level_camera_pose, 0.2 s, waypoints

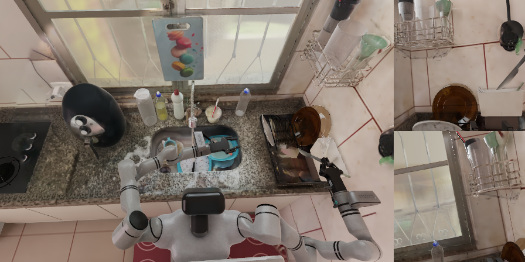R 522 791 350, -6 9 99, 99 15 4, 8. L 196 924 503, 97 0 23, 23 7 -97, 40. Camera 1150, 0 85 53, 100 0 0
R631698337494509599599515504008 L549731376597500523523507403040

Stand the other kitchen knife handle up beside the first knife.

R636698335496510599599515503000 L548731375597500523523506403040
